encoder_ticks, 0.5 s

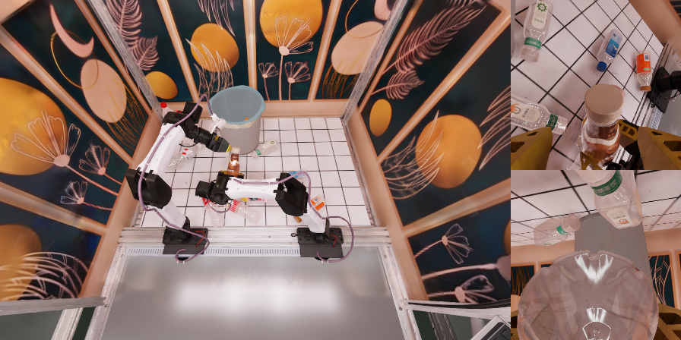R joints 78 122 101 -61 59 -96, 242 82 164, 85 -13 -50, 18 98 6, 55. L joints -14 96 98 -73 45 21, 312 105 278, 5 -74 -68, -70 -51 50, 63. Camera -211 -42 954, 51 3 -86, 0 -100 -3
2936,3433,3198,1359,2724,952,55,1894,3135,3167,1218,2559,2284,63

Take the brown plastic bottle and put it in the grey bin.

2936,3433,3198,1359,2724,952,49,1801,3113,3032,1449,2500,2155,64
